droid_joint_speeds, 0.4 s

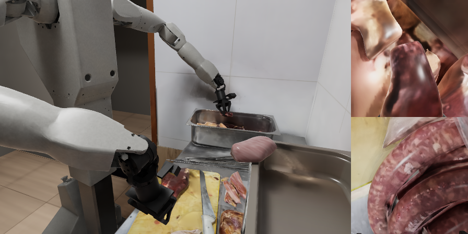R joints -47 -50 76 86 -7 -31 54, 559 -221 207, 3 26 -97, 100 -9 0, 60. L joints 9 80 -52 -65 62 3 38, 422 693 191, 44 -30 -85, -45 -89 9, 32. Torso joints -37. Base. Head 7 63. Camera 835 -571 640, -50 80 -34, 85 53 0

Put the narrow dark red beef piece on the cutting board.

[0.00, 0.00, 0.00, 0.00, 0.00, 0.00, 0.00, 0.32, 0.00, 0.01, 0.00, -0.03, 0.01, 0.01, -0.02, 0.71, 0.000, 0.000, 0.000, 0.000, 0.00, 0.00]
